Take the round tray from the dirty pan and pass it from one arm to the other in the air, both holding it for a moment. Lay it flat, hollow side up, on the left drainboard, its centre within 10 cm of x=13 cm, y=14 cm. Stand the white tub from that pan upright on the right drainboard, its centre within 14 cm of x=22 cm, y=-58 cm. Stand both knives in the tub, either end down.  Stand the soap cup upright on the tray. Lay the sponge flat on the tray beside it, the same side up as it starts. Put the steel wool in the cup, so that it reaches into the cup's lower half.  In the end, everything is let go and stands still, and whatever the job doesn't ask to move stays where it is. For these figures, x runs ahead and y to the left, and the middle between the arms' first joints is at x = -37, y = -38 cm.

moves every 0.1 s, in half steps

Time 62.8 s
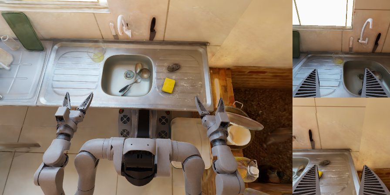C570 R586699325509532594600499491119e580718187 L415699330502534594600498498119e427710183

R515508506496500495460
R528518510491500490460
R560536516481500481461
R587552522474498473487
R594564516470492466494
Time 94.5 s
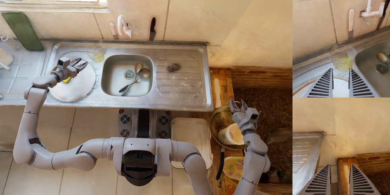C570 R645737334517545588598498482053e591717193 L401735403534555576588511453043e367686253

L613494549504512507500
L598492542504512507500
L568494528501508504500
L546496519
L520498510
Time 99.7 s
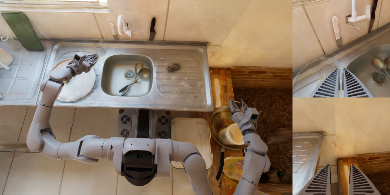C570 R645737334517545588598498482053e591717193 L419734408538553576583517447009e368700263

L473530391493502498492e505560408
L473518391
L473520391497504497492
L473516393
L472510396
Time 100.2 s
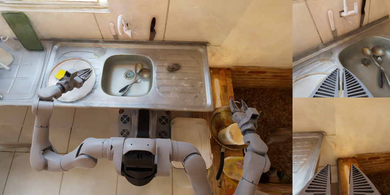C570 R645737334517545588598498482053e591717193 L410736381539555574582515445009e371710240

L472508396500504500492
L476520413e530500406
L482530432e531498420
L492538463
L498538488
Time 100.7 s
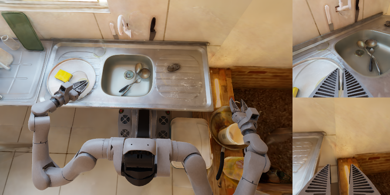C570 R645737334517545588598498482053e591717193 L405742365540555573581515444009e377712221

L502528499
L501516502
L499506503
L499498504
L499496504
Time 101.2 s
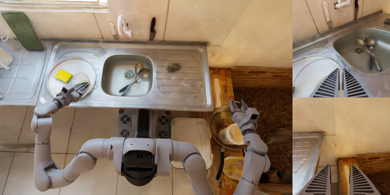C570 R645737334517545588598498482053e591717193 L406746365541555573581515444009e378713220

L499494504
L499494503
L499494503
L499496503
hold
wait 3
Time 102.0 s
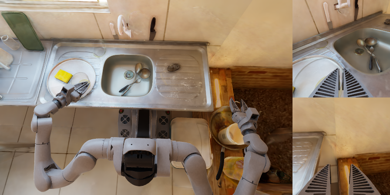C570 R645737334517545588598498482053e591717193 L406746365541555573581515444009e378713220

L500500500500500500526
L500500500500500500526
L500500500500500500521
hold
hold
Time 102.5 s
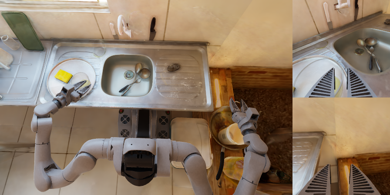C570 R645737334517545588598498482053e591717193 L406746365541555573581515444033e378713220

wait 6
L499482498
L499462496
L533448498500506494500
L563440505503510491500
L599460520504516488500
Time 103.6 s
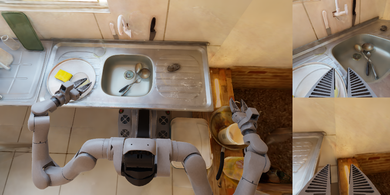C570 R645737334517545588598498482053e591717193 L412737366545552572580513441033e377712224

L627484534505518484500
L641494538507520483500
L638490537509520482500e486512555
L639486539511520482500e484506560
L637492539510520484500
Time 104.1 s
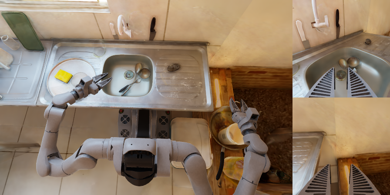C570 R645737334517545588598498482053e591717193 L446737375563540566570505429033e373716238

L635490540508520487500
L635488540506520487500
L633488540506520492500
L631486541504520494500
L621484540504520499540
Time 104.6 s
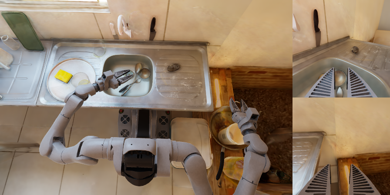C570 R645737334517545588598498482053e591717193 L481741382577534553557500418041e372716264

L609480542504518501540
L602476542505518503534
L602474542503518503515e534502622
L605480545502518508507
L612482547501520510500
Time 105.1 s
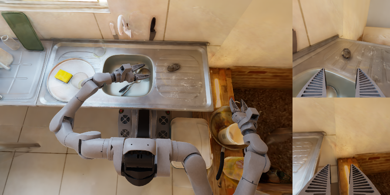C570 R645737334517545588598498482053e591717193 L508745390583539539542499409083e380716294

L624482544498522513500
L630484544497524516500
L620484538497522516500
L606484535496520514500
L573486522499514511500
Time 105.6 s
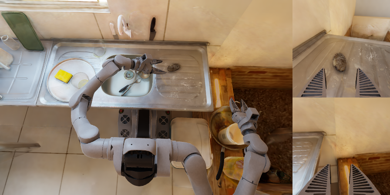C570 R645737334517545588598498482053e591717193 L536747398583552521525499403083e402711324

L547486516500508506500e551476540
L521494506e526492517
L510498497
hold
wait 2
L512514504500496500500
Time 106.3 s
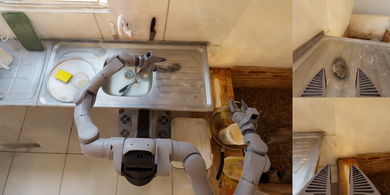C570 R645737334517545588598498482053e591717193 L540746399582553520523500403083e408709328

L526528508500492500500
L541548510498488501500
L551558513498484501500
L547550508498490501500
L539538502
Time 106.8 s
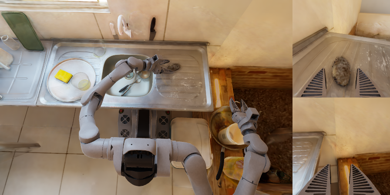C570 R645737334517545588598498482053e591717193 L550756403580554527532500405083e416716329

L528522508
L526514508
L515504506500498500495
L506498504500498500495
L500496500500500500490
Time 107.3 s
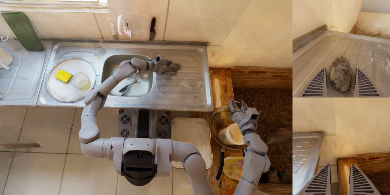C570 R645737334517545588598498482053e591717193 L554760404579554527533499406078e420717330

L500496500500500500490
L500496500500500500490
L500498500499500498490
L500496500499500498490
L502498499500500500490
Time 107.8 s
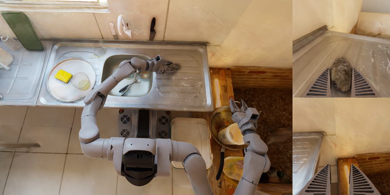C570 R645737334517545588598498482053e591717193 L553759404579554528533500406054e419717330

L503500497500500500490
L501500497500500500490
L499502498500500500490
L499502498500500500490
L501502497500500500490
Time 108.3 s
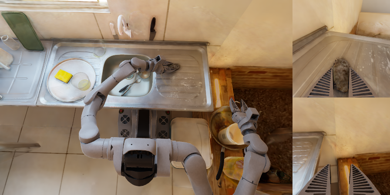C570 R645737334517545588598498482053e591717193 L554759404579554528533500406040e419717330

L500502500500500500495
L500502500500500500495
L500500500500500500495
L500500500500500500505
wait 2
L500480500
L500460500
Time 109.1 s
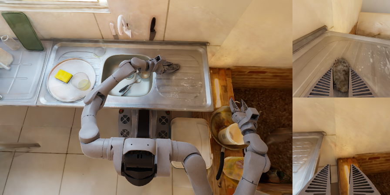C570 R645737334517545588598498482053e591717193 L554759404579554527533499406040e419717330

L474432498503494497500
L451416493506490494500
L406448483507480489500
L376478475508474487500
L360506466508472487500
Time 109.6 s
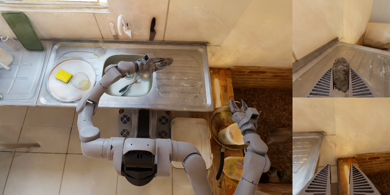C570 R645737334517545588598498482053e591717193 L534740402579543544548502412040e404725316

L362508463508472487500
L365506460508472487500
L367506460506474487500
L370508456503476491500
L372508456499478492500
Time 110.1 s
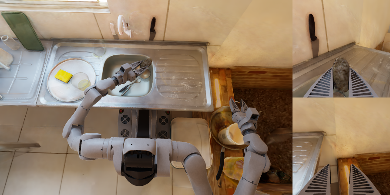C570 R645737334517545588598498482053e591717193 L498736395569530565568502427040e385734282

L373508453496480495500
L374510451493482498500
L378510448490486501500
L377512446489488504500
L375512446485488507500e482462407
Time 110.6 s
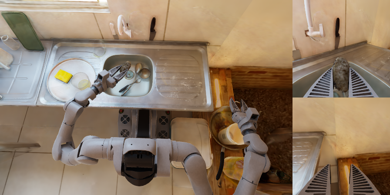C570 R645737334517545588598498482053e591717193 L467733387560531574578500437040e379732254

L377514446482490510500e481452422
L377514446481492513500
L373512447478492511500
L371508448478492511500e481428441
L372506449480492511500e482414439
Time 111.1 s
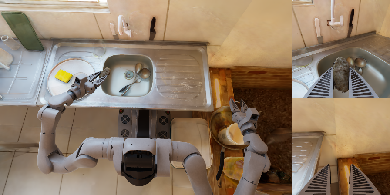C570 R645737334517545588598498482053e591717193 L431731373549548573583498445040e374717236

L373512447480492511500
L368512451481490513500
L364510450479488513500e494414456
L365506449479490513500e495404460
L383512456480492511500
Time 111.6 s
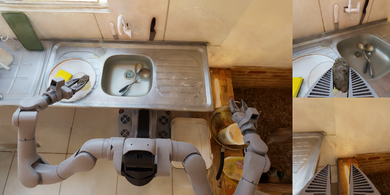C570 R645737334517545588598498482053e591717193 L399731360538563568588499452040e372697225

L399510462484492509500
L429504475492494507500
L455504485495498504500e503460489
L475500494e502470493
L492506496
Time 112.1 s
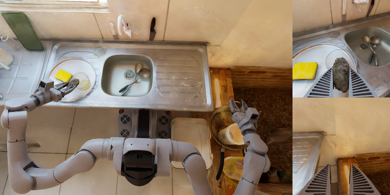C570 R645737334517545588598498482053e591717193 L386732356533569564589500455040e372688223

hold
hold
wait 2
L505504515496500501500
L511512528491500505500
L524526547484500508500
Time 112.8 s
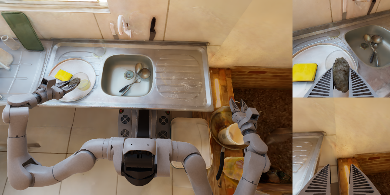C570 R645737334517545588598498482053e591717193 L387734360532572562589500455040e370686228

L531534563478500511500
L528534552484500509500e487450582
L519532534491500505500e495462548
L506546513494500502500
L504544507
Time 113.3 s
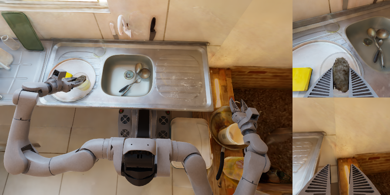C570 R645737334517545588598498482053e591717193 L392743369528579554589499455040e368678242

L501534504
L501526502
L500514500
L500506500
hold
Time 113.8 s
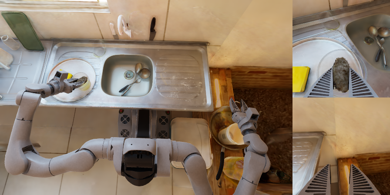C570 R645737334517545588598498482053e591717193 L392747369528579554589499455040e368679242

hold
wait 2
L500500500500500500514
L500500500500500500510
L500500500500500500505
hold
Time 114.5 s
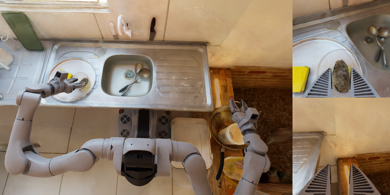C570 R645737334517545588598498482053e591717193 L392747369528579554589499455050e368679242

hold
hold
hold
hold
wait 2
R506516485500504500500 L498480494
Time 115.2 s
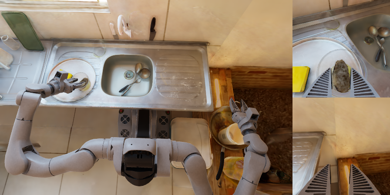C570 R645737334518545588598498481053e590717192 L392746369528579554589499455050e368679242

R510532472498506501500 L494462487
R517562444494512502500 L498436494504498501495
R524586420490516503500 L503420503508496499495
R528602405489520506500e418524474 L537430549517492494500
R531604401489520506500e416526481 L560452588527488491500e498504520
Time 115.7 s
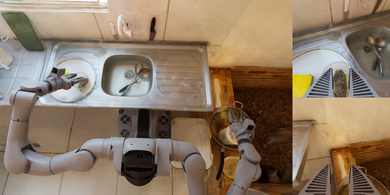C570 R651756317527551581595498470053e576720187 L397732374528573562591500459044e368679242

R529604404489520506500 L572454609533488491500e497500522
R531602403490522503500 L575464612533488491500
R528590413490520503500 L579466613533488491500
R525580422492516502500 L582456616535488491500
R518556446494510502500 L580456610533490491500
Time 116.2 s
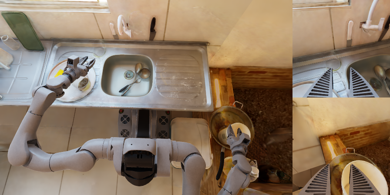C570 R657779296537558572590497456053e561723185 L415724403524550583596503471044e367679252

R509534463497508503500e478514505 L581460604532490489500
R503516482e488516508 L567470583525492492500
R500508494 L554476562519496494500
L535484543513498496500
L523476537512496498500
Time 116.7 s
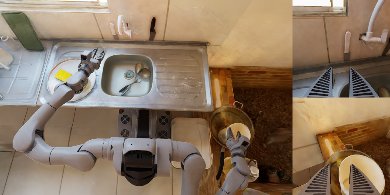C570 R658782293538559571589498454053e559725186 L427726418521537590597501477044e369679266

L518438541517496501500
L522426541518498498500
L521426539518498498500
L518436536518498496500
L518438536518498496500
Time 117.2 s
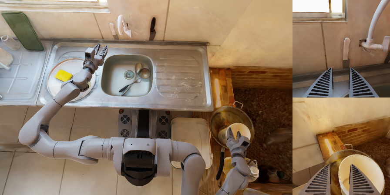C570 R658782293538559571589498454053e559725186 L432723425520530593598500479044e370685274

L518446534516496499500
L522436541519496500500e500546538
L526428548520496498500e503588541
Re497510505 L540440558522496495500
Re498510507 L546456569523494493500
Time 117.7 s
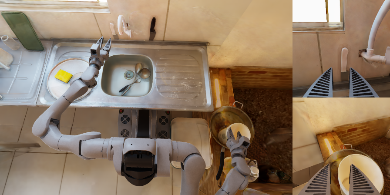C570 R658782293539560570588498453053e558726186 L439717436516518597599501483044e371699284

L538460557519494494500e535584560
L525464538513496496500e528556541
L513486519506498498500
L502496508
L495496504
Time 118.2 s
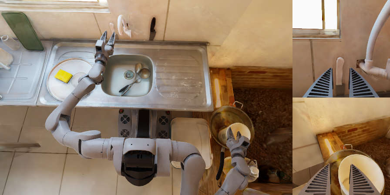C570 R658782293538559571588498453053e558726186 L444712442515510598599499485044e376711292

L492498502
L494498502
L494498502
L494498502
L496498501
hold
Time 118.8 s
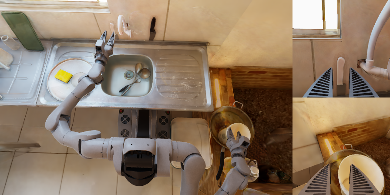C570 R658782293538559571588498453053e558728187 L444712443514510599599499486044e376711292

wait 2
R507514515507500496500
R514528529516500491500
R518548547528500489500
R524560555533500485500
R518562541526500489500
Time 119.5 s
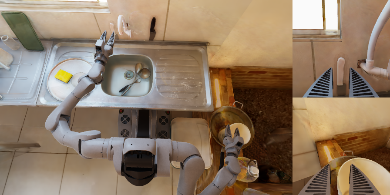C570 R662793301543543580589497454053e552738195 L443712443514510599599500486044e376711292

R509554522517500494500
R503546510510500497500e500518519
R500538506e501510510
R503518501502502499460
R499506504502500499460
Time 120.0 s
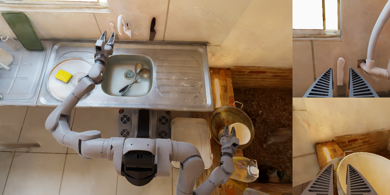C570 R663801303544537582589498454025e551743200 L443712443514510599599500486044e376711292

R499502503502500499464
R498504501500500500486
R496504501500500500486
R496504501500500500486
R498504501
